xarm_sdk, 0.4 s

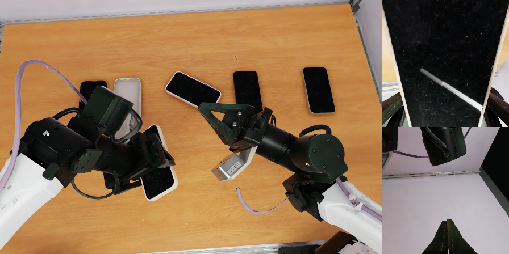R 265 -45 334, 44 86 28, -16 -24 96, 0. L 200 61 201, -6 -53 -84, 32 -81 49, 75. Camera 58 -6 816, 35 -2 -94, -7 -100 -1
right.set_servo_cartesian([265.2, -45.3, 334.5, 73.6, 1.8, 152.5])
right.set_gripper_position(0)
left.set_servo_cartesian([200.4, 61.4, 201.2, 150.0, 12.7, 14.3])
left.set_gripper_position(690)

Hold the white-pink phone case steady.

right.set_servo_cartesian([229.3, -13.4, 334.4, 73.6, 1.8, 160.0])
left.set_servo_cartesian([188.2, 69.6, 297.6, 131.4, 20.1, 14.2])
left.set_gripper_position(555)
